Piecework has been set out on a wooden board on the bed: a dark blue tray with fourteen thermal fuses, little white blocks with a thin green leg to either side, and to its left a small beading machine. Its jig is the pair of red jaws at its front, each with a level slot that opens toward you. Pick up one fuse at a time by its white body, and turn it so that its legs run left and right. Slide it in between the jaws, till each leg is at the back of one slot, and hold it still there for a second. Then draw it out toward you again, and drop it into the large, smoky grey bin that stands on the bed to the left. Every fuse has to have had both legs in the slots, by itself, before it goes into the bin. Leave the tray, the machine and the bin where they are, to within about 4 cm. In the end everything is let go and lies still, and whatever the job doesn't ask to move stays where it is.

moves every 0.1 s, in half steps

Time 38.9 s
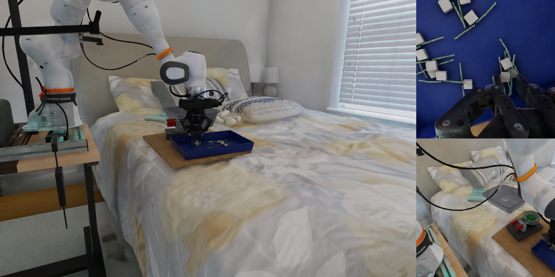C515 R487574526501600499400501499029e404426525

hold
hold
hold
hold
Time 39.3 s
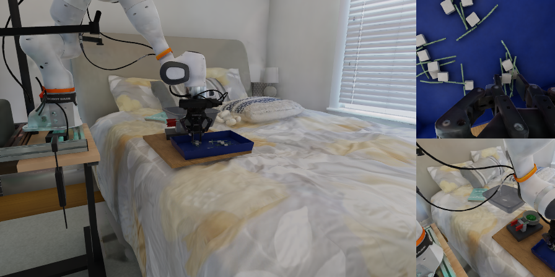C515 R487574525502600499400502499029e404426525

hold
R498500501500500500471
R498500501500500500471
R498498501500500500476
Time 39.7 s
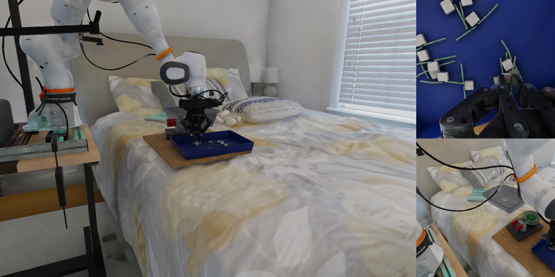C515 R487574526502600498400502499016e404426525

R498498501500500500485
R498500501500500500485
R498500501500500500485
R489486500
R481476502
R481458502
R481440502
R483412501
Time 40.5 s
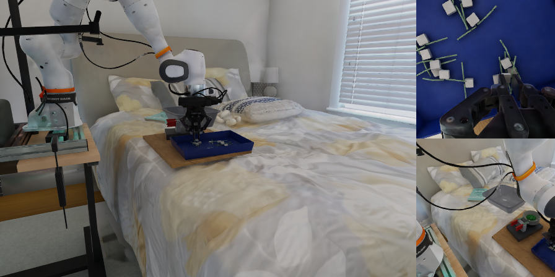C515 R487571525503600498400503499016e402424526

R482392504
R478410505503546503490
R475436507508590503490
R473464508510624502490
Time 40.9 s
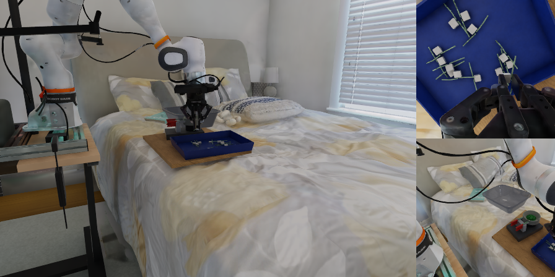C515 R488560525504600497403505525016e397418528

R475484507508638503490
R478492510508644503490
R483490510507648501490
R485488511507650501490
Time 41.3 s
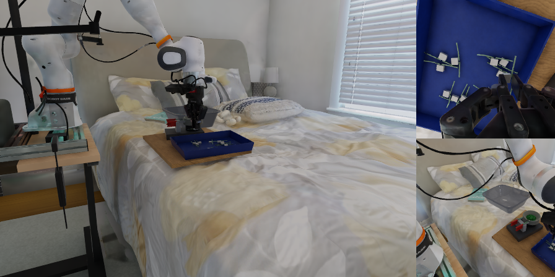C515 R487560525503600497445504583016e397417533

R486488508506650499490
R466486513506620499490
R449486518506590499490
R429486523506570499490
